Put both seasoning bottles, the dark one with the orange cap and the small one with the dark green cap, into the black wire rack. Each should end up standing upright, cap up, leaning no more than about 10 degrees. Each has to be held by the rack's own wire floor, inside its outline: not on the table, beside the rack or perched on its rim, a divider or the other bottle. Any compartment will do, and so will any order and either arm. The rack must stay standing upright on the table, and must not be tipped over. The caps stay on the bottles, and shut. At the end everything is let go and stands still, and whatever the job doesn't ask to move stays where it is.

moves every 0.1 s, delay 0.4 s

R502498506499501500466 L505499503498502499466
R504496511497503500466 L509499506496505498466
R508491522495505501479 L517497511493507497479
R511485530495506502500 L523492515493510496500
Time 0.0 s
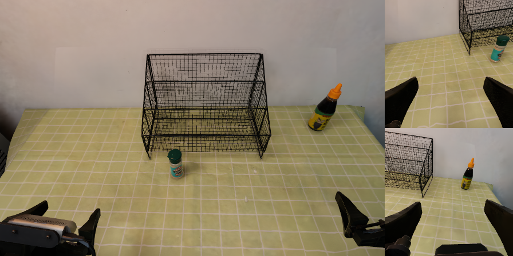C547 R581596298494519598599489508100 L437602290509545589598511484100

R512480538496506502500 L526489519492509496500
R513480542496505502500 L528488520492508495500
R513482540496505502500 L527490519492507495500
R513484541495505502500 L527491520492505495500
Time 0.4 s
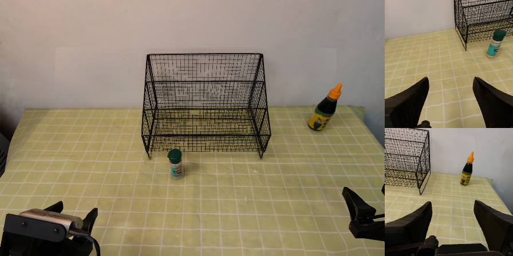C547 R583597302497527596599491505066 L440603291514551585597509478066

R514487542495504502500 L527493520492504496500
R514488544494505502500 L528493521492504497500
R511490534496504502500 L522493517494503498500
R512491534496504502500 L523495518494502499500
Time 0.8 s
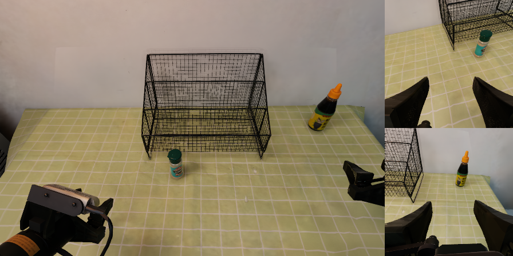C547 R587593314502534594600494500065 L447602297524560576594504467066

R514495536493504502500 L526496519492501499500
R516496541492504502500 L530497521490502499500
R512496532494503501500 L523498517493501500500
R512498532493503501500 L523501516492500501500
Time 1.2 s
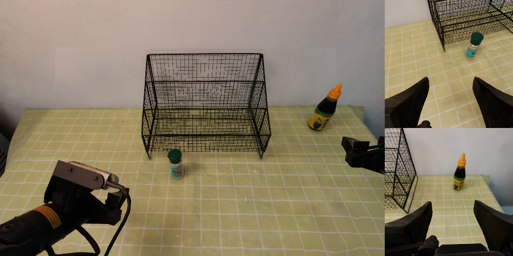C547 R590590326505541591600497496065 L455601302528567569593499463066

R513497535492504502500 L525503517490499501500
R516497541490504503500 L528502520489499503500
R513498531493504503500 L522502515491499502500
R513499531492503502500 L522503515491497502500
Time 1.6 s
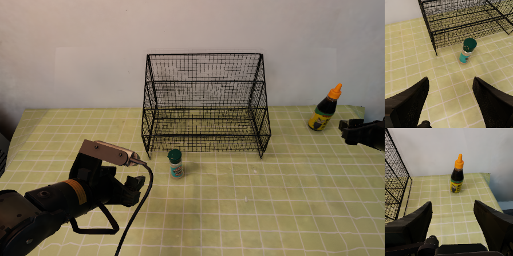C547 R594590337507549587600499492065 L463600308530572562592496461066

R513499534492503503500 L523503517492497504500
R514498537491503503500 L525503518492496504500
R512498531493503502500 L521503515493497504500
R510500525494502502500 L516504512495497503500
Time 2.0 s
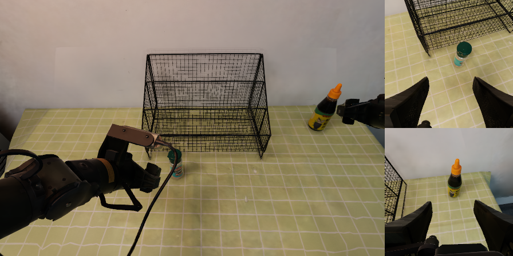C547 R598589349509557582599501489065 L470601314527579554592494462066

R509502521495502502500 L513504510496498503500
R509502518496502501500 L511504509497498502500
R507501515497501501500 L510503507498498502500
R507500513 L508503506
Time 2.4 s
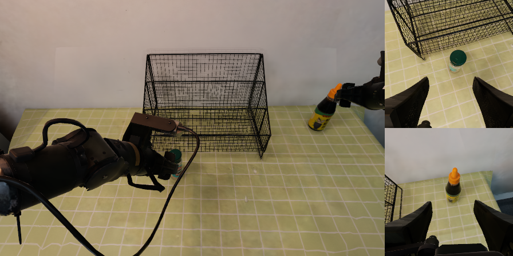C547 R601589359509564576599504486065 L477601320522584549594496465066

R506500511498501501500 L507503505
R506500510 L506502504498498501500
R505500510 L507502504
R505499510499501500500 L507502504
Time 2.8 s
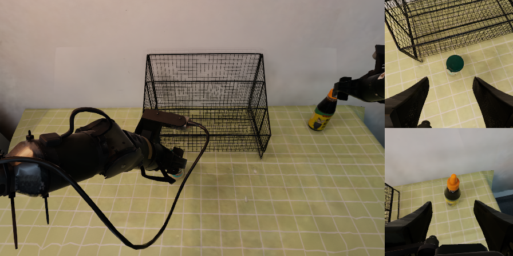C547 R603590365509567573599504484065 L480603323520586547594497467066

R505499508 L506502503
R504499505 L504501502
R503499502 L503501501
R503498502 L503501501
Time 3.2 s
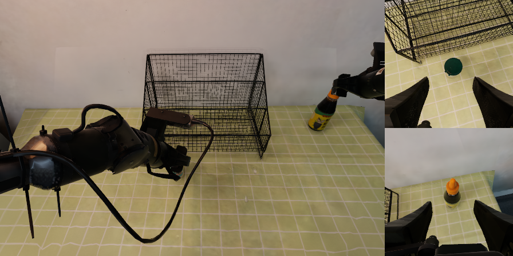C547 R604591368509569572598505483065 L482603324518587547595497468066

R503498502 L502501501
R503498501 L502501501
R503499501
R503500500
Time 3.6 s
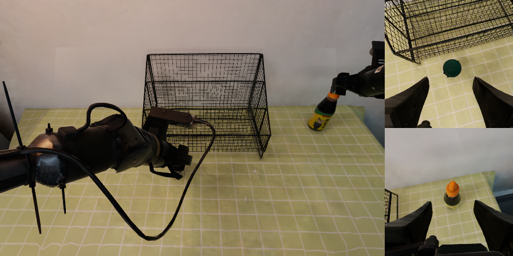C547 R604591369509569572598505483065 L482603324518587547595497468066

hold
hold
hold
hold
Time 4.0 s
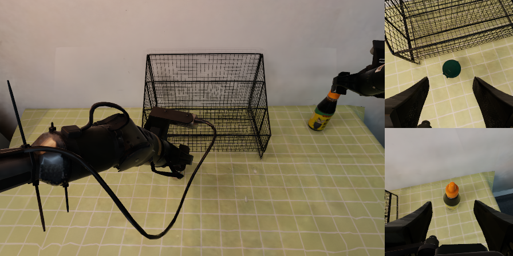C547 R605591369509569572598505483065 L483604325518587546595497468066

R501505506 L502504503
R502511513 L503509507
R503518519 L505514511500500501500
R503521524 L506517514
R503520525 L507517516
R503519525 L507516516
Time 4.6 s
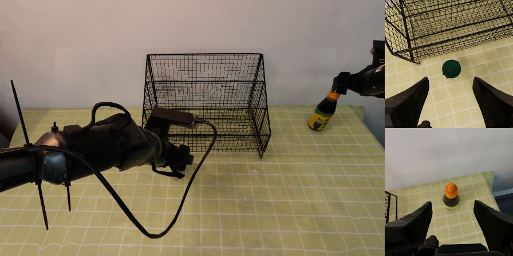C547 R605592370509569571598505482065 L483605325517587546595498469066

R502515522 L505513514
R501512519 L504511513
R500507514502499500492 L503507510502500498492
R499503510502499500492 L503504508501500498492
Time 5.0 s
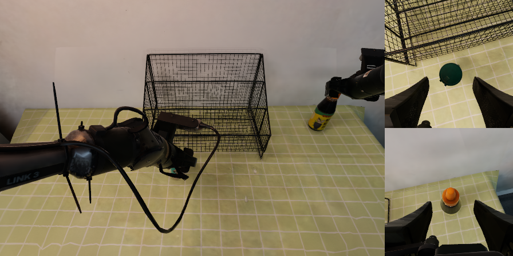C547 R607600377509571570598505482065 L485611328515588544595500468066

R498499506502500500485 L502500505501500498485
R498497505502500500485 L501499504501500498485
R497497504502500500485 L501498503501500498485
R497497503502499500485 L501498503501500498485
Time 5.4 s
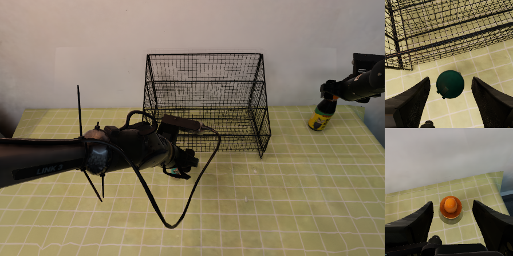C547 R608605381509571570598505482060 L485615331515588545595500468061

R497497503502499500485 L501498503501500498485
R497498502501499500485 L501499502501500499485
R498498502501499500485 L501499501501500499485
R498498502501499500485 L501499501501500499492
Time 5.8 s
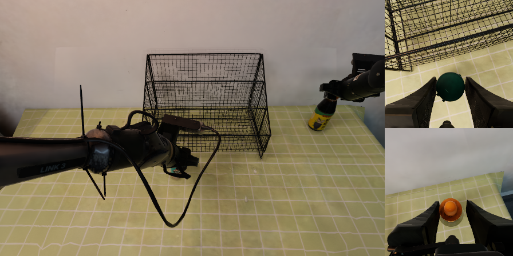C547 R608605382509571570598505482038 L485615331515588545595500468039

R498498502501500500492 L501500500500500500492
R499498502501500500492 L500500500500500500492
R497492501501500500492 L499495499
R496485500 L499489498
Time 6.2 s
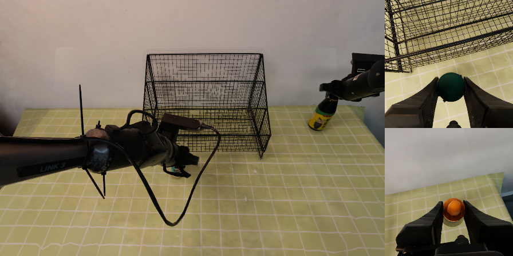C547 R608605382509570570598505482030 L486615332516587546595499468034

R486470496501498500490 L498478496
R477455492501496500490 L497467494500499500490
R467439488502493499490 L497459492
R462428487504492499490 L496456491
